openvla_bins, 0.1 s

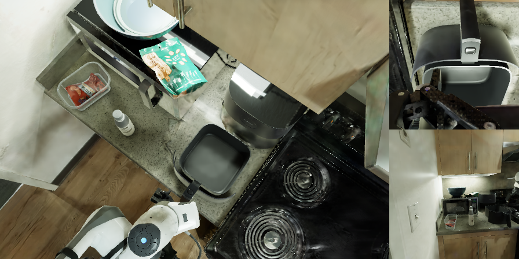R -41 220 1103, 19 -3 98, -82 -56 14, 88. Camera 1373, 0 -25 -97

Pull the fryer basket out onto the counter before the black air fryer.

done
